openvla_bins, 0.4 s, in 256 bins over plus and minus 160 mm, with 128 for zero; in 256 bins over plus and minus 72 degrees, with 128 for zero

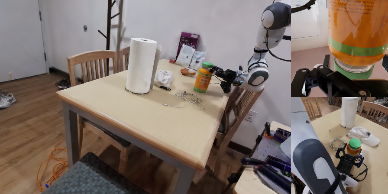R 402 -186 1077, -93 -37 2, -19 43 -88, 88. Camera 408, 14 -89 -43

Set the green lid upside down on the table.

123 125 128 128 128 128 255
